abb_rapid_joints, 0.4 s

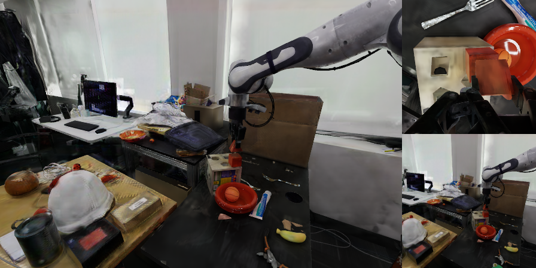R joints -13 65 13 -53 -8 110 -64, 751 -58 241, -12 7 -99, -85 51 14, 41. Camera 325 528 564, 70 -62 -36, -66 -75 1
MoveAbsJ [-12.6,64.7,13.0,-52.8,-8.3,110.1,-63.6], vmax, fine, tool0;
g_MoveTo 41.1;

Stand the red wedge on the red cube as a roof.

MoveAbsJ [-12.7,66.5,12.9,-52.0,-8.4,111.2,-64.0], vmax, fine, tool0;
g_MoveTo 1.0;
